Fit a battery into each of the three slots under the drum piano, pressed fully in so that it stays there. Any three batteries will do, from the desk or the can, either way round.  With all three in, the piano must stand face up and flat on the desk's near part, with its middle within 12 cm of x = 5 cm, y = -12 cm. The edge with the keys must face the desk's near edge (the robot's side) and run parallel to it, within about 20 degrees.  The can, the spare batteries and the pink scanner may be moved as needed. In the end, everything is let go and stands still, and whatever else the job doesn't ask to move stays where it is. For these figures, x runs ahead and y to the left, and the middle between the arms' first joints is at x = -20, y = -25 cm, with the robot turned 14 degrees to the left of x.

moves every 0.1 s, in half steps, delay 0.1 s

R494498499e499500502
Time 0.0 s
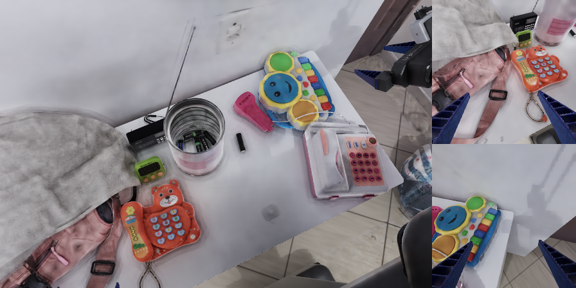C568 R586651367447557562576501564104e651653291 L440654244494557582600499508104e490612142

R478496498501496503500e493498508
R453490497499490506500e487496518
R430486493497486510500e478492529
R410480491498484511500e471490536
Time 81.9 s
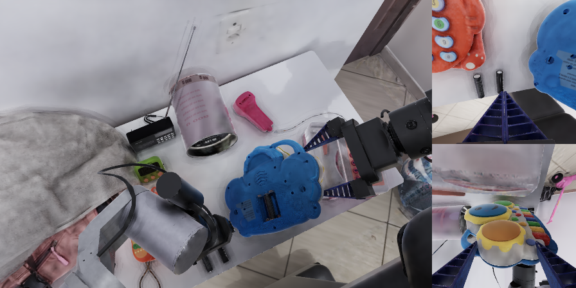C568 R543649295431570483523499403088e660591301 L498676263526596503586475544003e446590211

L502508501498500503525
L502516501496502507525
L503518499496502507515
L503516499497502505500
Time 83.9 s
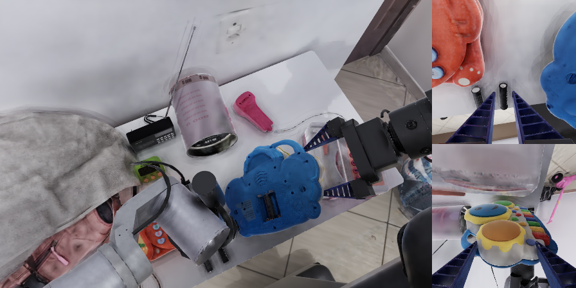C568 R543649295431570483523499403088e660591301 L499685263516599498589487543027e447593221

L501508498
L500506500
L501504498
hold
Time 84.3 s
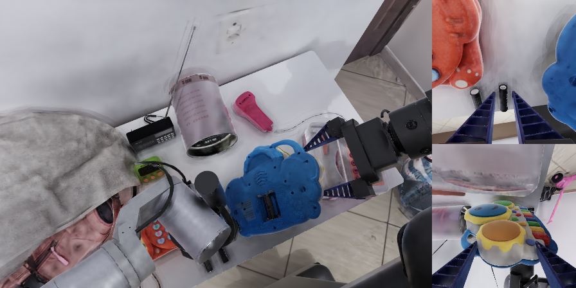C568 R543649295431570483523499403088e660591301 L499686263516599497589487543027e447593222

hold
hold
L498502499499500502472
L500502500499500502472
L500500500499500502485
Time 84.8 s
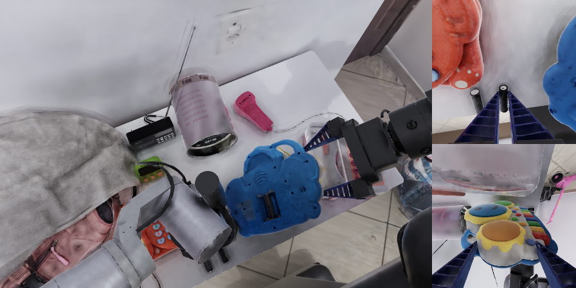C568 R543649295431570483523499403088e660591301 L499686263515599497589488543014e447593223

L500500500500500500487
L500500500500500500487
L500500500500500500487
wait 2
L501472503
L501444505502500497490
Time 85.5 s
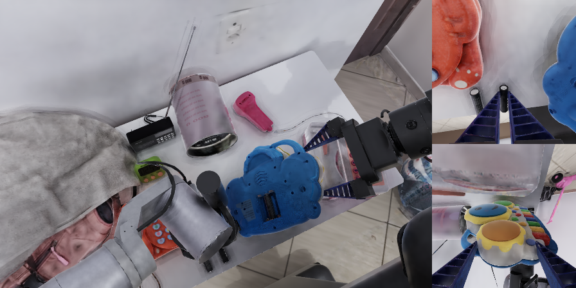C568 R543649295431570483523499403088e660591301 L499685262515599495589488544014e447592222

L507436523510504487490
L514444527513506482490
L519452530517506475490
L521456531520506470490
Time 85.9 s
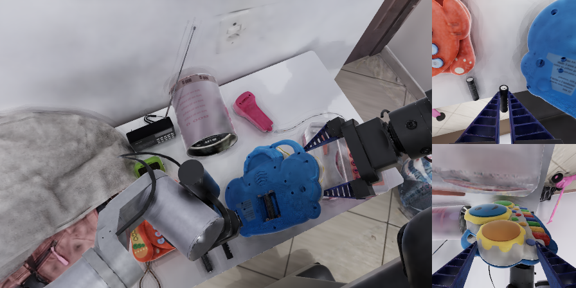C568 R543649295431570483523499403088e660591301 L502674266526597501589476539014e447590217

L517460526519504467490
L516460524519506467490
L514462523519506467490
L514462523518506466490
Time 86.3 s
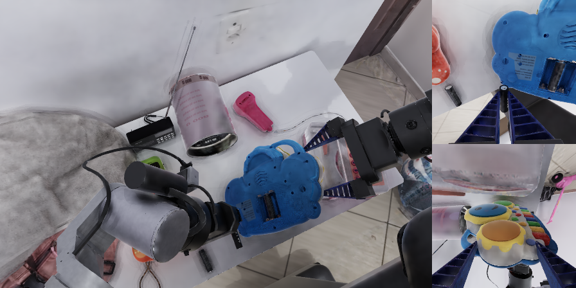C568 R543649295431570483523499403088e660591301 L507665271551585513581447527014e446590207

L513460524518506466490
L513460524519506467490
L505478515511502481490
L497496505
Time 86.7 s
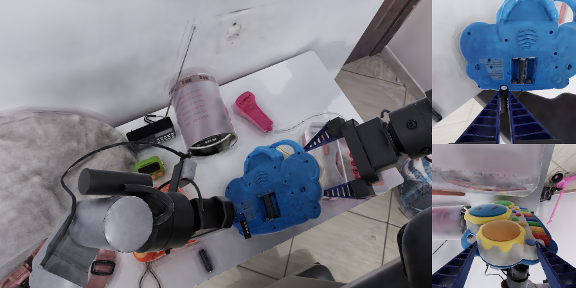C568 R543649295431570483523499403088e660591301 L510658275567571519569430517014e446591204

hold
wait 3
L506494510503496502490
L514490520506492501490
L520486521508492502490
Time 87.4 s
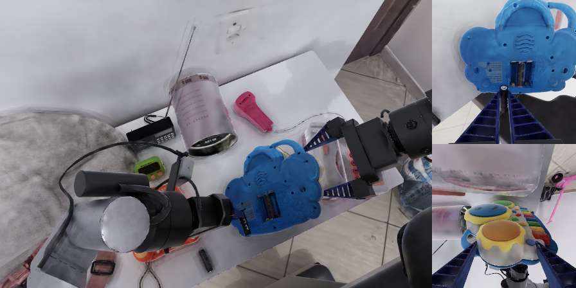C568 R543649295431570483523499403088e660591301 L510657277567570522568429518014e446591203

L519486518508492502490
L519486518508494502490
L519488518506494501490
L519486518506494501490
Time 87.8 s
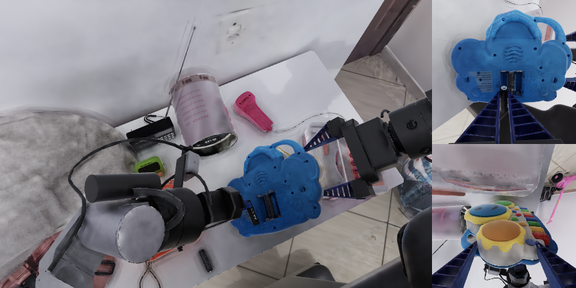C568 R543649295431570483523499403088e660591301 L514655281565570530568429519014e446590203

L519486518508494502490
L514492511506498501490
L516496507504498500490
L519498511504496500490
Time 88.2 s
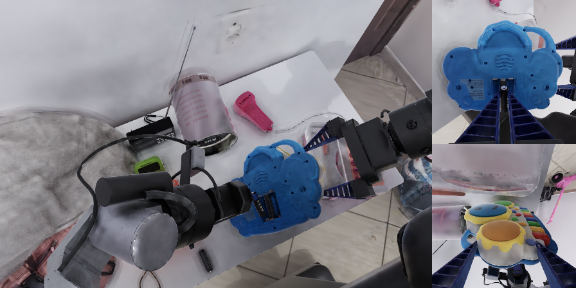C568 R543649295431570483523499403088e660591301 L516653285563569536568429519014e446590203

L520496510504496500490
L516498507503496502490
L517504503
L517508499
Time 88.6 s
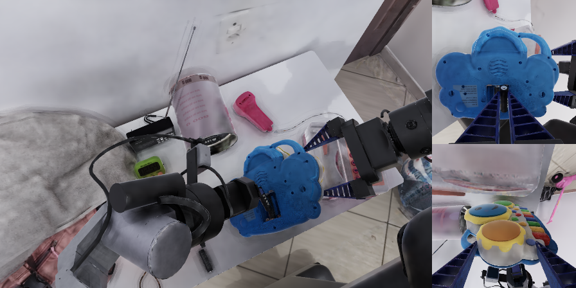C568 R543649295431570483523499403088e660591301 L520653287561569540568429519013e446590204

L514510497
L513508498
L513508498
L511506497
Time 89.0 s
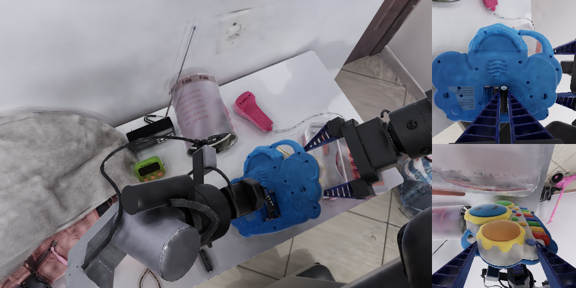C568 R543649295431570483523499403088e660591301 L522654287561569540568429519013e446590206

L510506494
L509506496
L509506496
L508504495
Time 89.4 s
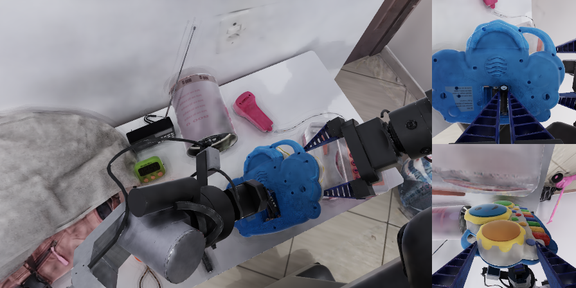C568 R543649295431570483523499403088e660591301 L523656287561569540568429519013e446590206

L506502494
L506502494
L504502493
L503500490
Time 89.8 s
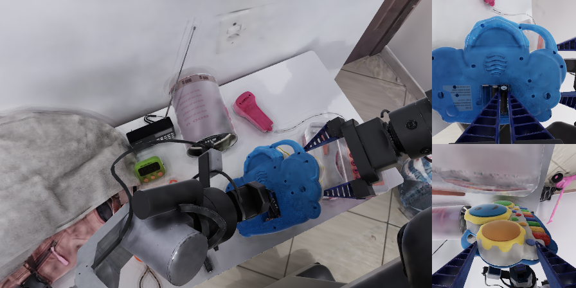C568 R543649295431570483523499403088e660591301 L524656286561569540568429519013e446590206

L504500493
L507504492496506500490
L508504491492510498490
L508506495488512497490
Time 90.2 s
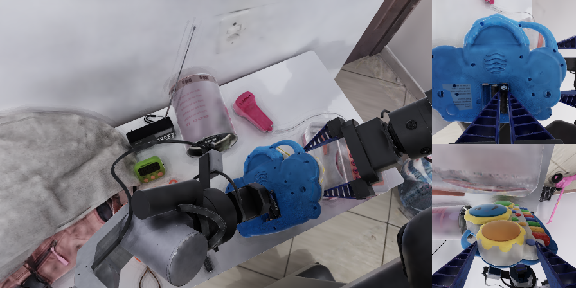C568 R543649294431571483523499403088e660591301 L524656285562569537568429518013e446591208

L505506499488512497490
L507506500488512497490
L504504498492508498490
L504502498
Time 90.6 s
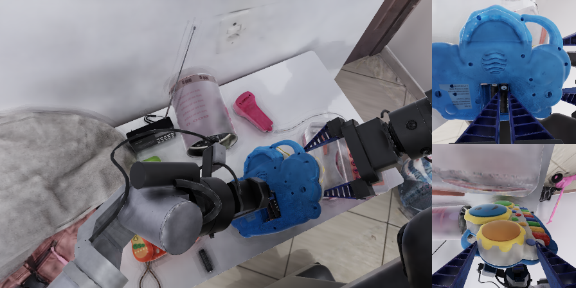C568 R543649294431571483523499403088e660591301 L525657285566570528568429519013e446592213

Le502492501
Le502490501
hold
hold
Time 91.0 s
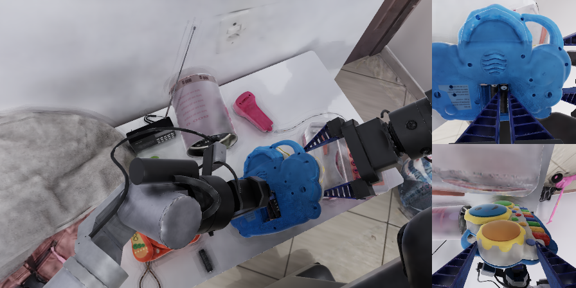C568 R543649294431571483523499403088e660591301 L525657285566570527568429518013e446591214

hold
hold
hold
hold
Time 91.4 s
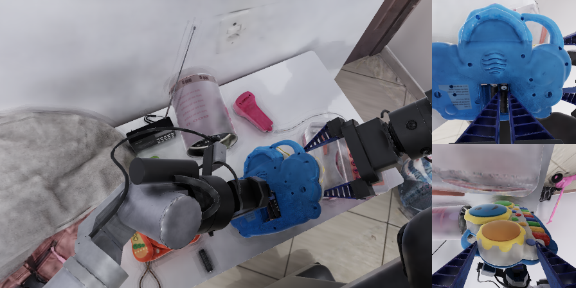C568 R543649294431571483523499403088e660591301 L525657285566570527568429518013e446591214

hold
hold
L500500500500500500514
L500500500500500500508
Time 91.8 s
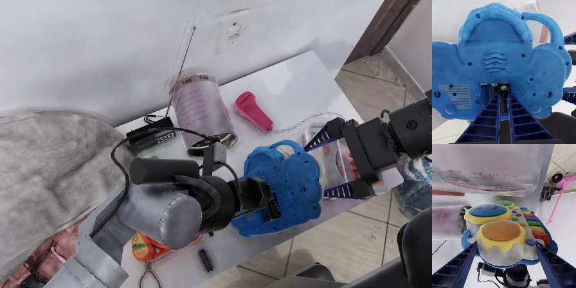C568 R543649294431571483523499403088e660591301 L525657285566570526568429519015e446591214

L500500500500500500506
L498498503
L498498503
L498500503
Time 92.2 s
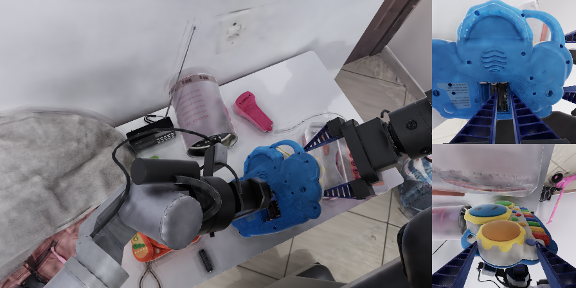C568 R543649294431571483523499403088e660591301 L526657284566570526568429519022e446591214

L487492502502500501500
L478482501503500502500
L482486503
L493494503
hold
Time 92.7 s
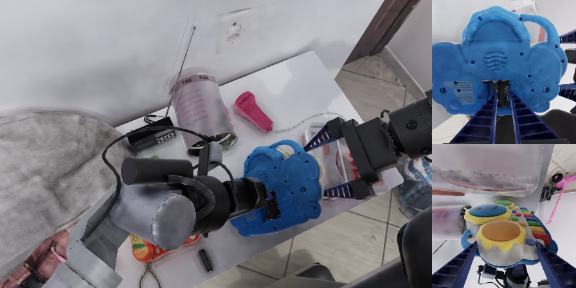C568 R543649294431571483523499403088e660591301 L523655284566570526569429517022e446590212

hold
L499498502500500500485
L499498502500500500485
L499500502500500500492
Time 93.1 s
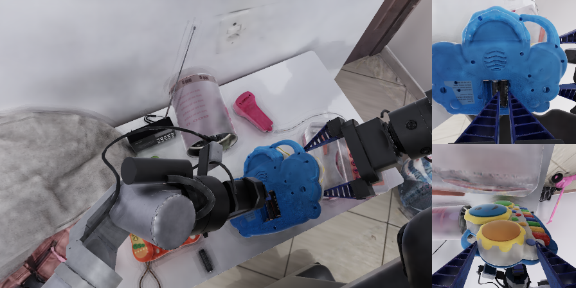C568 R543649294431570483523499403088e660591301 L523655285566570527569429517005e446590212

hold
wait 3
L503502499
L504504500
L504506500
